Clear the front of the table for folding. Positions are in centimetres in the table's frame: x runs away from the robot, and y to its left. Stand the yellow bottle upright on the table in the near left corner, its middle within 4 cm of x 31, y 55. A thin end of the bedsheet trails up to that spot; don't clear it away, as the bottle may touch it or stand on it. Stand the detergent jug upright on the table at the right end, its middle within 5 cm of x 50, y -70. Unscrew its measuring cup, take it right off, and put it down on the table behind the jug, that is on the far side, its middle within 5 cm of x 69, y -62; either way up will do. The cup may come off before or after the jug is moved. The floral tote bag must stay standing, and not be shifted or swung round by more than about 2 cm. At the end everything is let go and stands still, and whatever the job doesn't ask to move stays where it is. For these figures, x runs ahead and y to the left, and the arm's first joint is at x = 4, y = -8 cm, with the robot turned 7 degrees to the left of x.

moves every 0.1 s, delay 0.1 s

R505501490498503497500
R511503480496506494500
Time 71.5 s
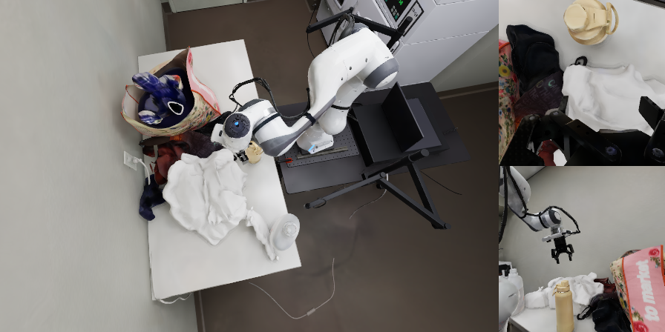C572 R490717337495598518547518414089e596637386

R522505460493512487500
R531506443491517481500
R536505427491522475500
R538505418491524471500
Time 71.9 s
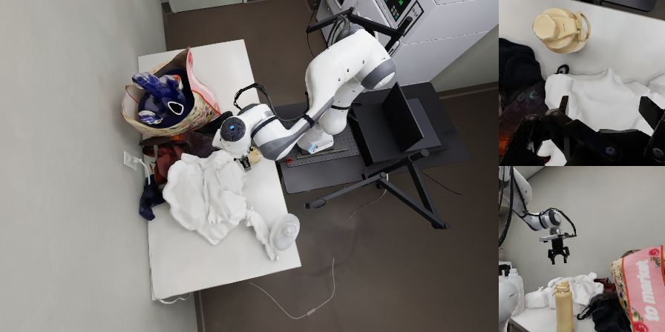C572 R497720327508599511539507408089e592638384

R538505414493525467500
R537505413495525465500
R537504412497525464500
R536503412499524463500
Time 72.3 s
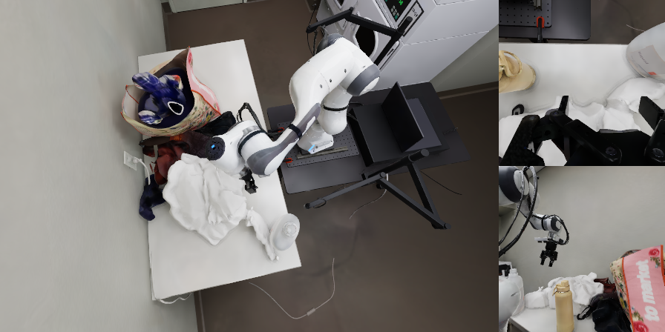C572 R511723303538592497515490402089e578640378

R537502412501522462500
R538501413503520461500
R535500419504518463500
R532499424505515465500
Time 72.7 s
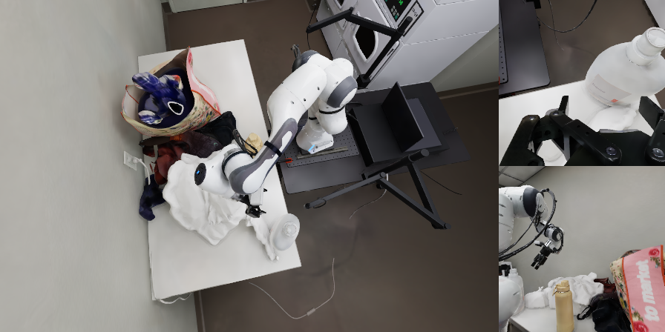C572 R523726279566573483488488401089e562647370

R524496441504511471500
R517494454504508477500
R508491472503505485500
R502489485503503491500
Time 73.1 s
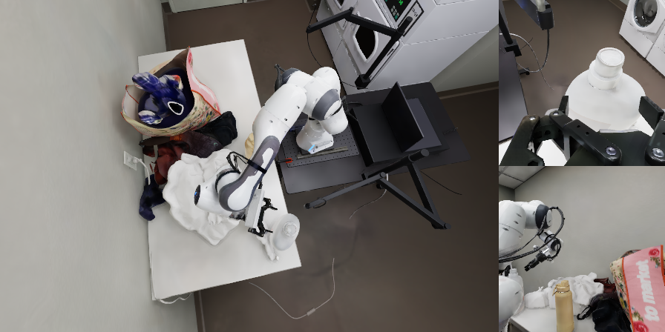C572 R532728262581554477475496403089e551654363

R500487492502501495500
R500487495502501497500
R500488496501501497500
R501489496501501497500
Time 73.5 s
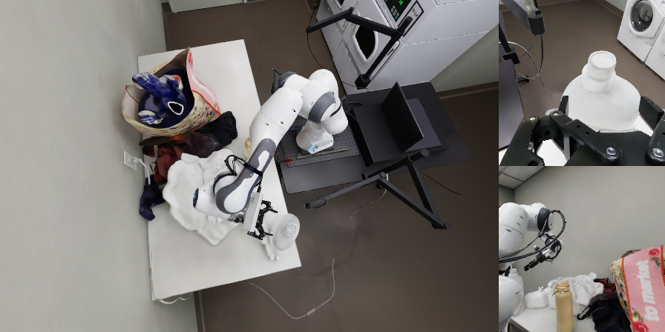C572 R532727260583551476474498404089e549657362

R501492497
R500496498
hold
hold
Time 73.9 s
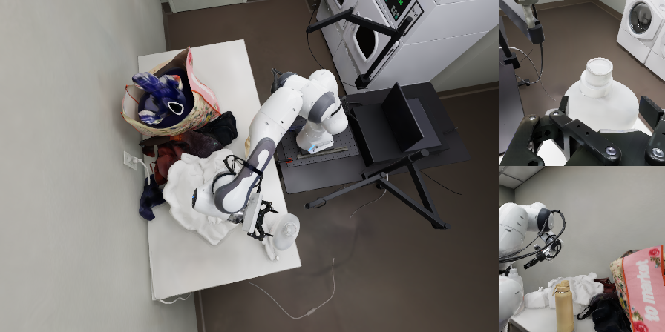C572 R532725259583549476473499404089e549657361

hold
hold
hold
hold
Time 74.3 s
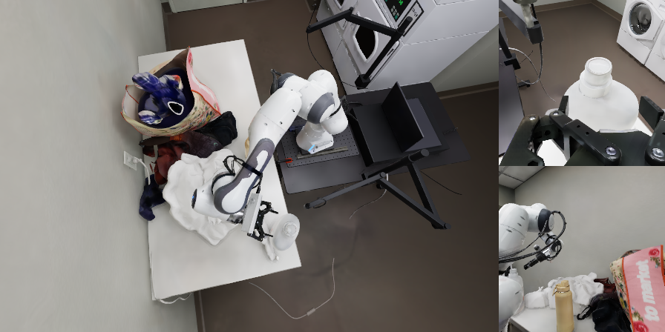C572 R532725259584549476473499404089e548657361

hold
R510504498
R520509495
R533517491
R543525489
R544528490
R541527494500501503500
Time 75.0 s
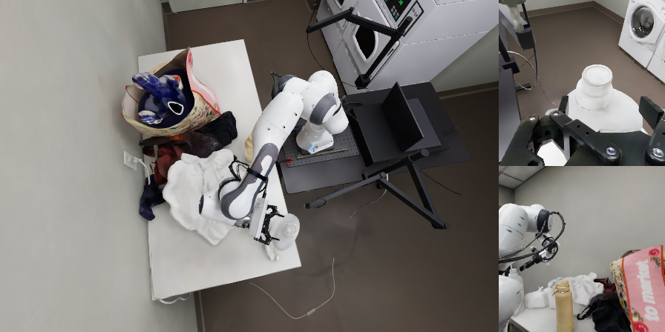C572 R540728255585547477474500403089e550657359

R532521499500501504500
R523516502499501504500
R513510505498502504500
R506507506498502504500
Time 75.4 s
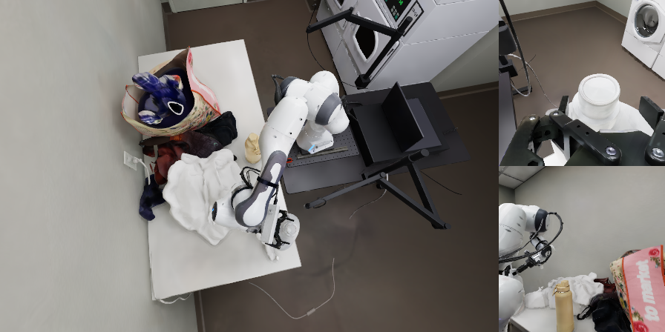C572 R550734252586547479475502403089e552656358

R503505507498502504500
R502505507498501504500
R501504506497501504500
R501505506497501504500
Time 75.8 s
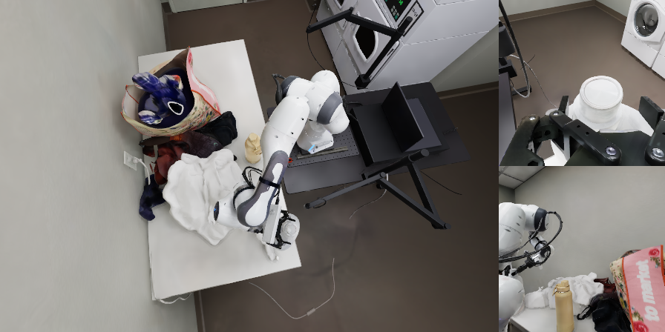C572 R551734252585548478474502403089e553655358

R501504506498501503500
R502503507
R501502505
R500501503
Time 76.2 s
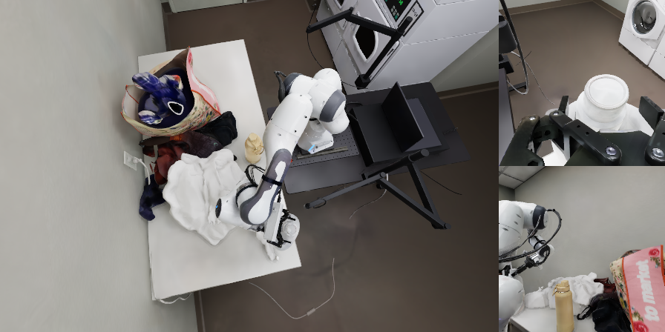C572 R551735253584550476473499404089e555654360

hold
hold
R499500498
R499500498
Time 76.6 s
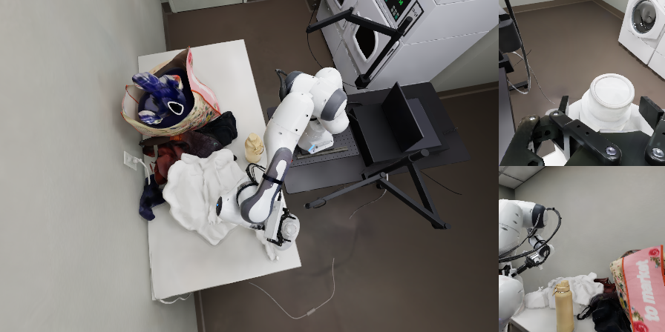C572 R551735254583550476473499404089e555653360

R499500498
R499500498
R499500498
R499500498
R499500498
R499500498
R499500498
R499500498
R499500498
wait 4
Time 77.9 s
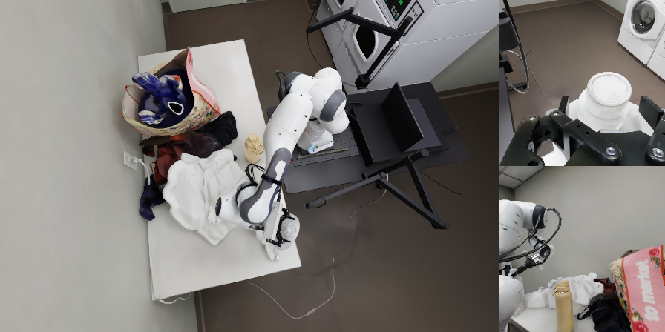C572 R550735253583550476473499404089e555653360

hold
R502500501
R502500501500499500460
R501500501500500500460
R501500501500500500460
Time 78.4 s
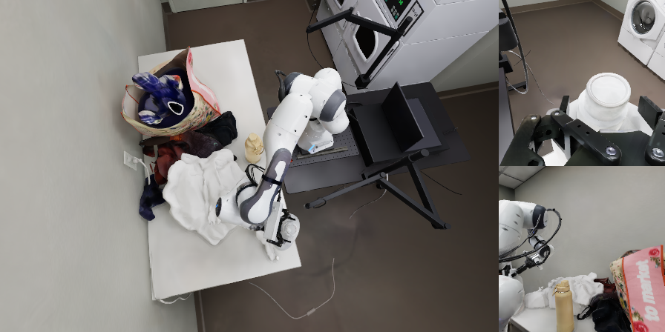C572 R551735253583550476473499404082e555653360

R500500501500500500460
R500500501500500500460
R500500501500500500460
R500500501500500500460
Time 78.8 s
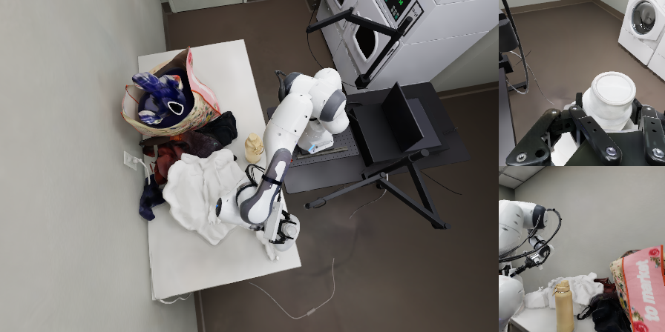C572 R551735253584549476473499404057e555653360

R500500501500500500460
R500500501500500500460
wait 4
R498491502
R496482503
R488466507500501500490
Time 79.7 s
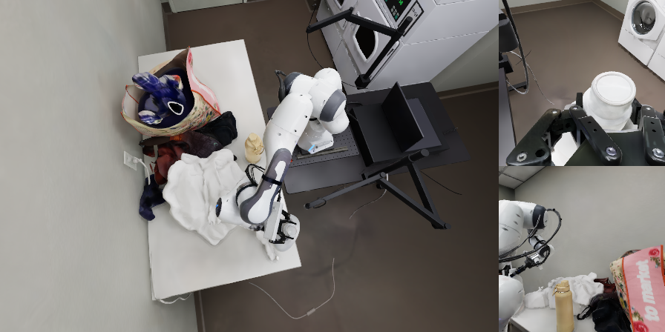C572 R551735253584549476473499404056e555653360

R481451511500502500490
R469436519501505500490
R460428526501506500490
R456426532501508500490
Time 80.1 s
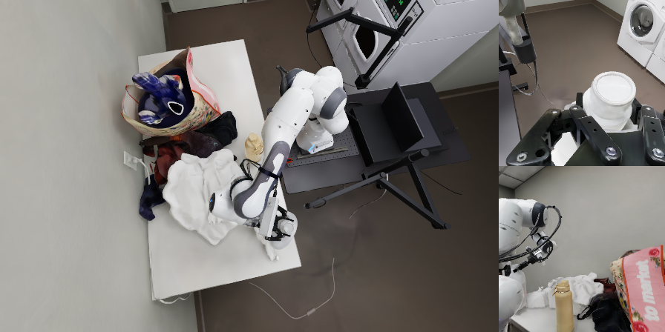C572 R545725257584549475472498404056e556652363

R454427535501509500490
R456429540501510500490
R458431544501511499490
R462431550501512499490
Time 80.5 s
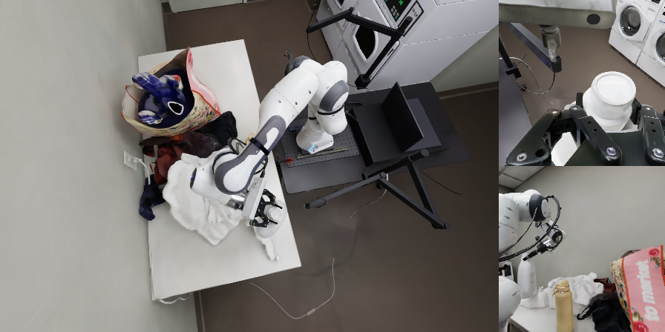C572 R530706268581550469465498406056e558648370

R464431555501513499490
R469433562501514499490
R473434566501515499490
R477439571501517499490
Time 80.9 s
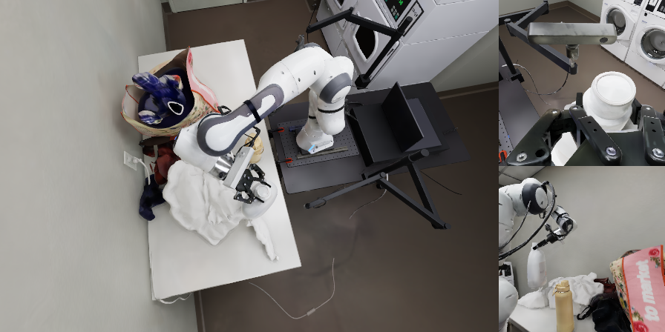C572 R518688286577549460454498411056e563645377

R480442573501518499490
R482449576501519499490
R484454578501519499490
R485462579501520499490
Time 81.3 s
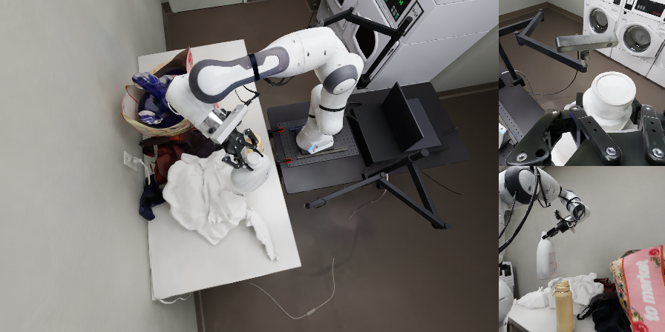C572 R510672310569550448441498419056e570641385

R485467580500521498490
R485474581500521498490
R484479581500522498490
R483486582500522498490
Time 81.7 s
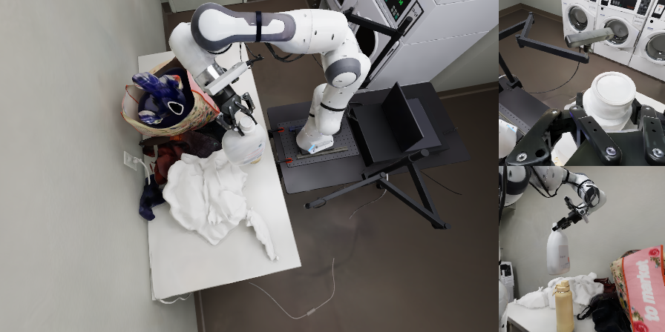C572 R503664337558551436426498432056e576639391

R482491582500523498490
R482498583500523498490
R482504584500522499490
R482510585500522499490
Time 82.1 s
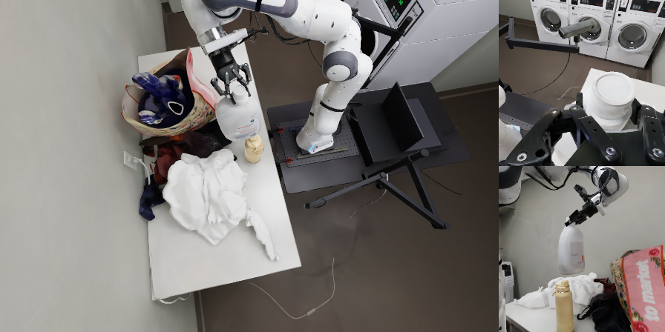C572 R497661363541549423412498452056e579639395

R482516586501521499490
R481523587501521500490
R479528587501521500490
R477532587502522500490
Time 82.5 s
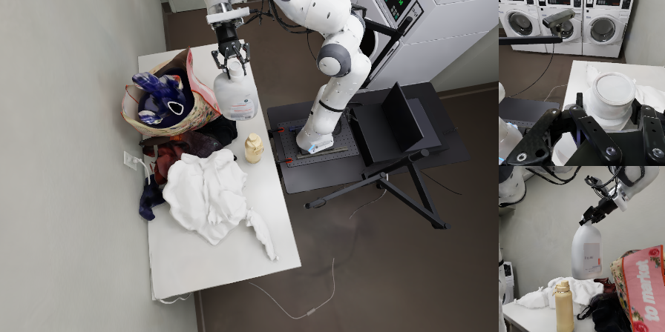C572 R492665390523548415403499474056e578640400

R476535587502522500490
R476537587503522500490
R476537588503522501490
R475537588503522501490
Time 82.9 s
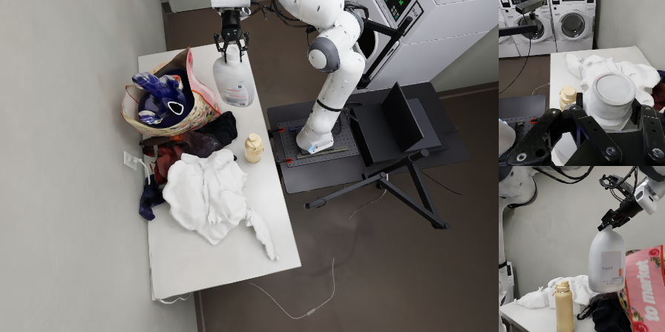C572 R487675416502547412400500498056e575641406

R475536588503523501490
R474535588502523501490
R473535589501524501490
R474535590501524501490
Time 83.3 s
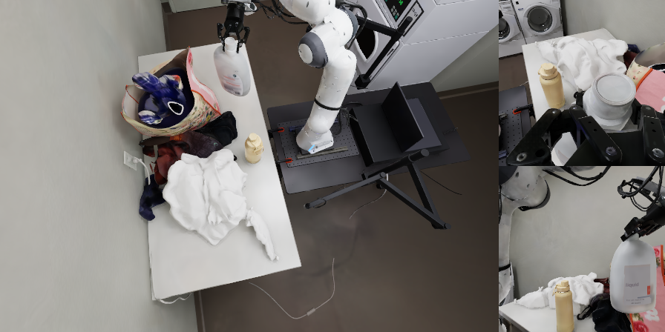C572 R482687441481549415402500522056e570645413

R474536591501524501490
R475536591501524501490
R475535592501524500490
R476535593501525500490
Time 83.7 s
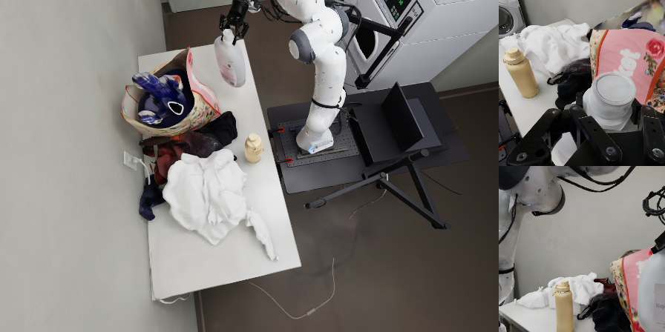C572 R476699467460549423411499546056e564650422

R476534593501525499490
R476534593500526499490
R477534592500526498490
R478534587499524498490
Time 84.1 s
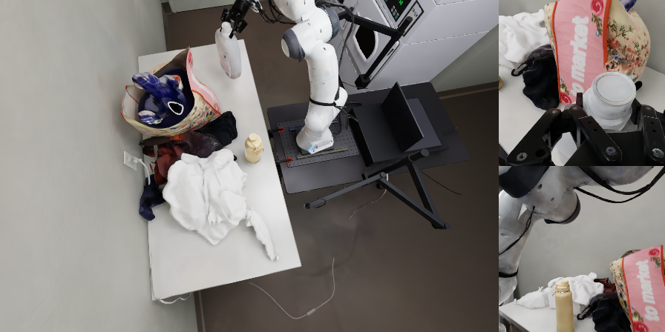C572 R472711493441549436425498567056e560658431

R480534581499522499490
R482534571499519499490
R483533562499517499490
R485531548499513499490
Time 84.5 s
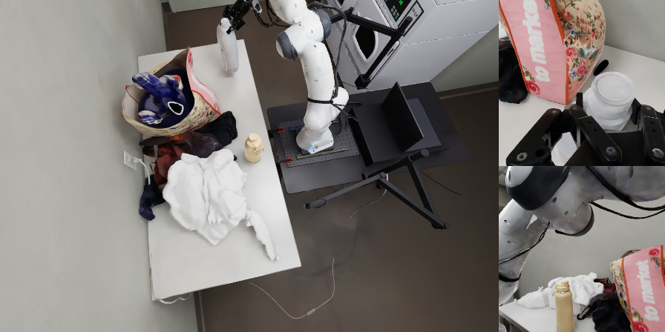C572 R468723515429550450441498581056e557666440

R487528538498511500490
R489521527498508500490
R491516520498506500490
R493507515499504501490
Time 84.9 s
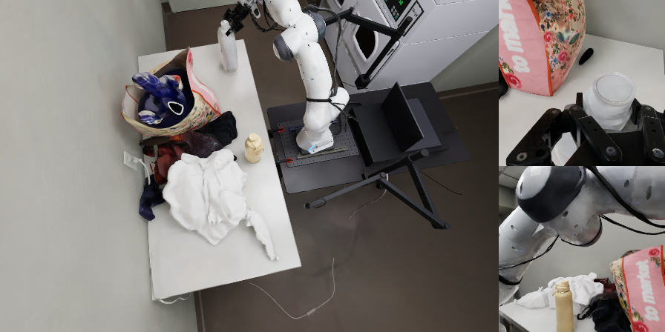C572 R466734524426551456448499585056e555673444

R493499512499503501490
R495498510499503501490
R495498510499503501490
R495498509499503501490
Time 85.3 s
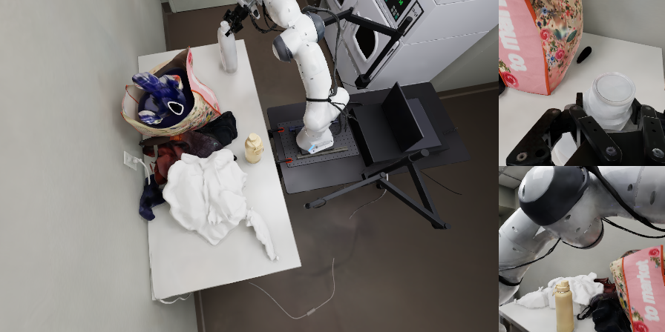C572 R465735525426550456448499586056e554674445

R495498509499503501490
R496498508499503500490
R497498506
R498498503
